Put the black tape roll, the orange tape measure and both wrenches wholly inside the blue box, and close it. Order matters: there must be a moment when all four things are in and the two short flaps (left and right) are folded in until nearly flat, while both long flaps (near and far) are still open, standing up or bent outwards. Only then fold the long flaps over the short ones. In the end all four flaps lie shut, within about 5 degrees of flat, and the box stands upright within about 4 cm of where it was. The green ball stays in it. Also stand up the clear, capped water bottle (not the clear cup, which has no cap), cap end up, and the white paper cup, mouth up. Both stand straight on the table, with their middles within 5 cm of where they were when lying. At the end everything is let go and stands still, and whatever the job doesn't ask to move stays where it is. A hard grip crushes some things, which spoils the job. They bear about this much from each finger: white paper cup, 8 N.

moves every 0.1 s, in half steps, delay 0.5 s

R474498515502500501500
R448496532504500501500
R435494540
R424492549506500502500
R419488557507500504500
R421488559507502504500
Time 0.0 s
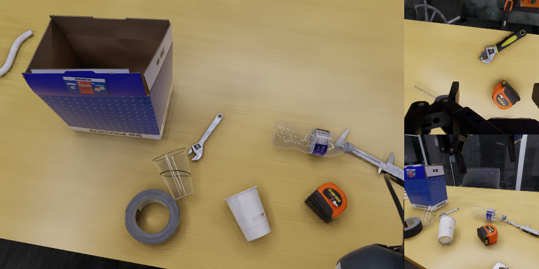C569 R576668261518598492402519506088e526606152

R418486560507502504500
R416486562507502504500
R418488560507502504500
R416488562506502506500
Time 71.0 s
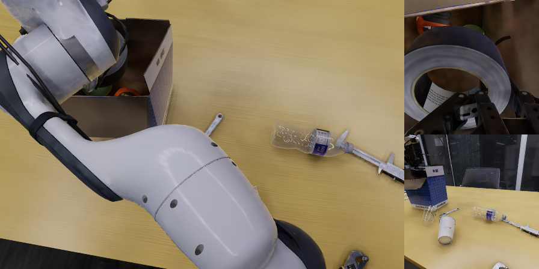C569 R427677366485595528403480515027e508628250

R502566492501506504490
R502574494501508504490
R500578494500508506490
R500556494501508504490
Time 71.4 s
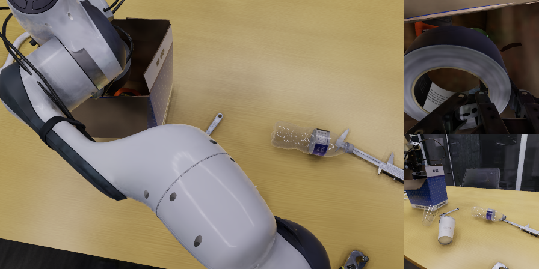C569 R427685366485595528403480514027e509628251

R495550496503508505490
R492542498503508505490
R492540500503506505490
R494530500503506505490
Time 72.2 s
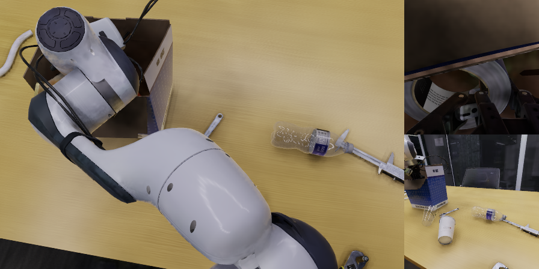C569 R428705366483594528404478516027e511629252

R488522505503506505490
R488522505503506503490
R488522505503506503490
R488516505501506503490
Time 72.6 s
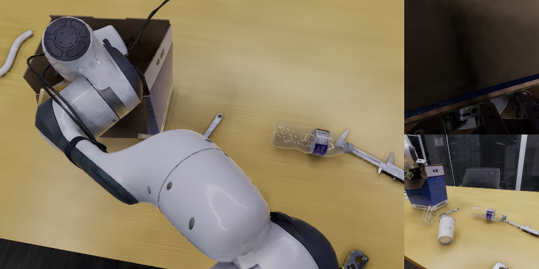C569 R428709365482594529404477517027e511629252

R488508505501506503490
R488504505
R488500505
R488500505
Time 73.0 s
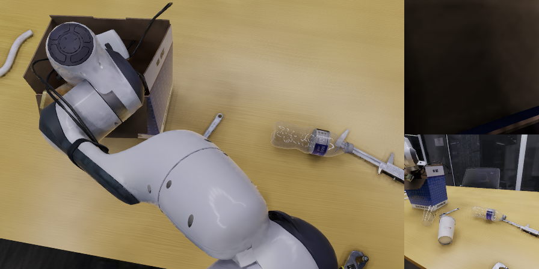C569 R428712365482594529404476517027e511629252

R488500505
R489502503
R491502503
R493502502
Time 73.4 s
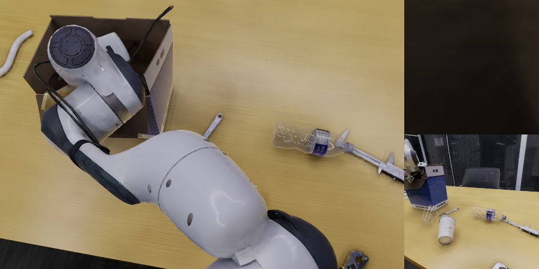C569 R428714365482594529405476518027e511630253

R497500503
R499498504
R499496504
R499496504
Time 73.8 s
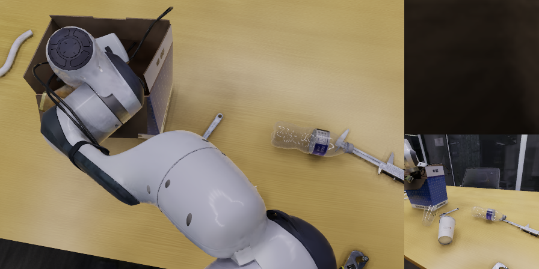C569 R427714365482594530405475520027e511630253

R499498504
hold
hold
hold
hold
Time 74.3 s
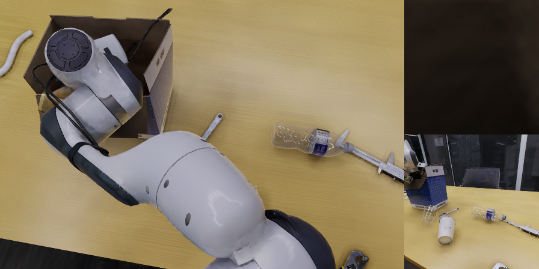C569 R427714366482594530405475520027e511630253

R501500498500498500521
R499498497500498500521
R499498497500498500521
R499502496500498500513
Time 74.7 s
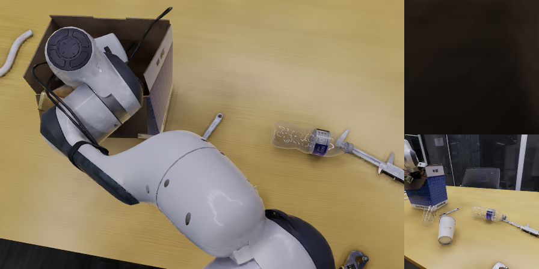C569 R427714366482593531405475520027e511631253

R504508493
R506510494
R506510494
R506510494
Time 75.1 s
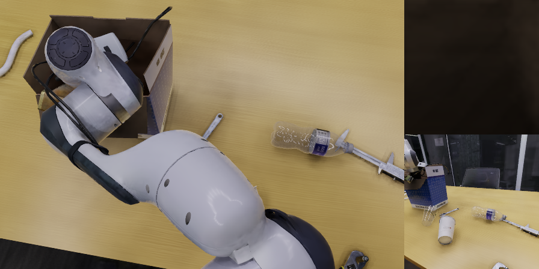C569 R426713367481593531405474520040e510631253

R506508495
R505506497
hold
hold
hold
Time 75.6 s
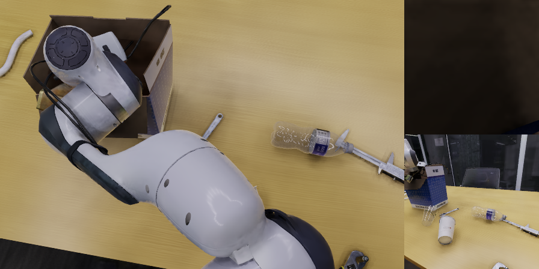C569 R426713366481593531405474519048e510631253

R498496499
R498496499
hold
R501462498499498497500
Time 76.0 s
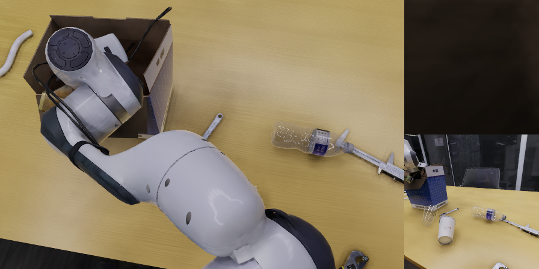C569 R427714366482594530405475519048e511631253

R505428497497496495500
R508394496495494494500
R508372494494494492500
R507366492494496494500
R501370490493496496500
R497376491492498498500
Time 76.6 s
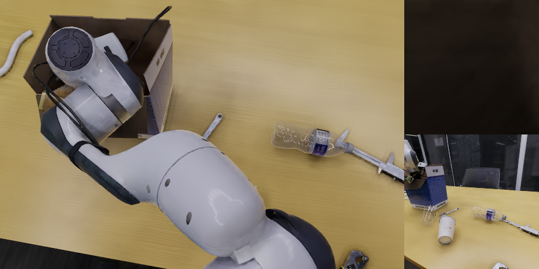C569 R427714366481593531405475519048e511631253

R492380491492498500500
R489380488493500502500
R487380488493500502500
R487418488493500502500
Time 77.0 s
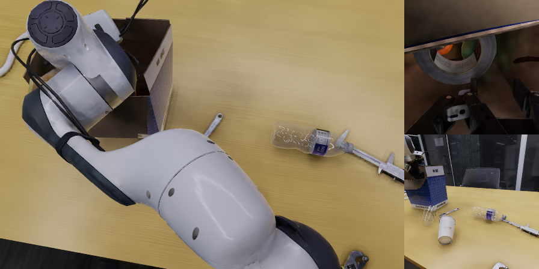C569 R429695366485594531403479515048e511626250

R486454491493498502500
R487488496493498502500
R488504498492498504500
R488510498492500504500
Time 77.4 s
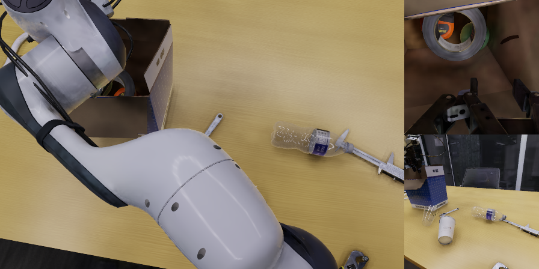C569 R429676366486594531403481515048e510625248

R488508498492500504500
R491502501
R494492505
R498486506
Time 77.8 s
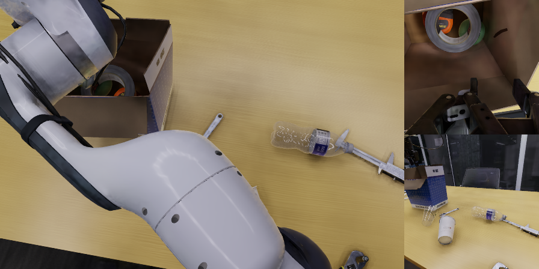C569 R429667364486594531403481515048e509625247

R501488504
R501492503
hold
hold
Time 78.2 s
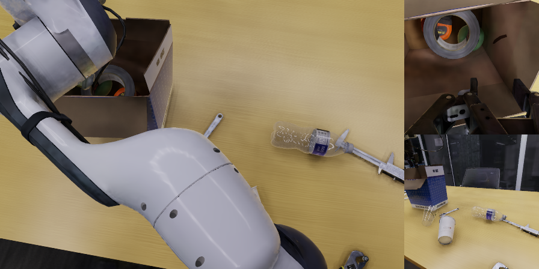C569 R428669364485595527403480515048e508627248

R503504499
hold
hold
hold
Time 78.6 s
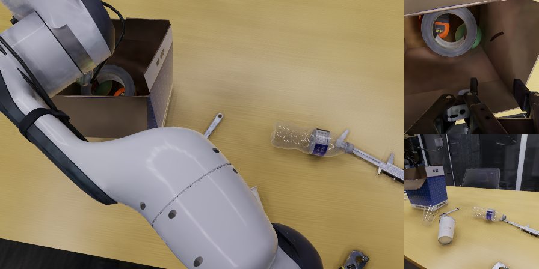C569 R427667364484595528403480515048e507628249

hold
R520500475499502497488
R540500452499506497488
R549498444497506497492
R564492428497510497500
R574492416497512497500
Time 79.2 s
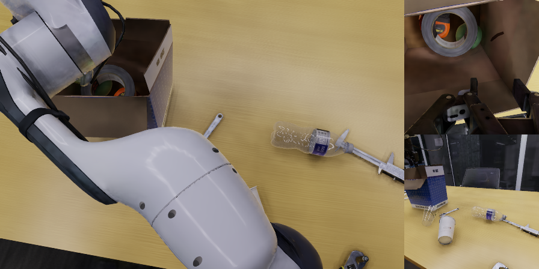C569 R427668365485595528403480515048e507627249

R574494412499512496500
R577498407499512496500
R578500405499512496500
R577502409499512496500
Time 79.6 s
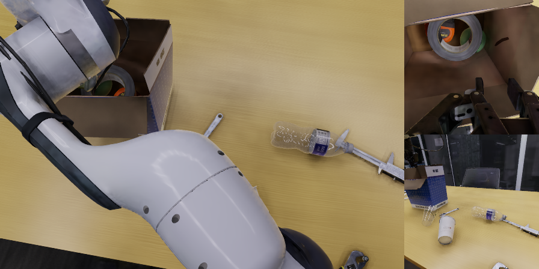C569 R430668361485595526403481516036e510623246

R582504412499514496500
R585504417501514496500
R582504425501514498500
R587504431501512496500
